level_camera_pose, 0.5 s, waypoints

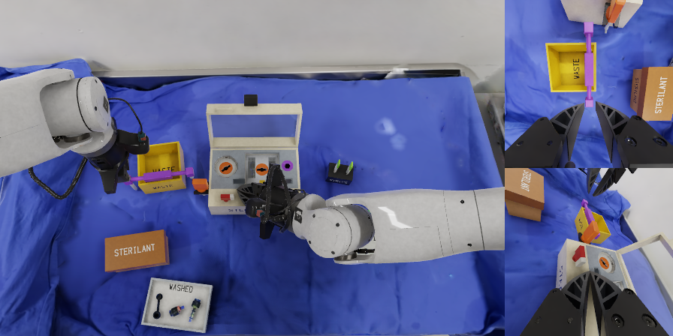R -17 745 249, -67 59 46, 13 -52 84, 0. L -264 713 279, 0 100 1, 14 1 -99, 28. Camera 825, 0 93 37, 100 0 0
R496686312433559546513448584000 L434678320500600501514501401028

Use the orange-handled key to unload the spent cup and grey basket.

R496687312434559546512448585000 L472673315500600500501500400029
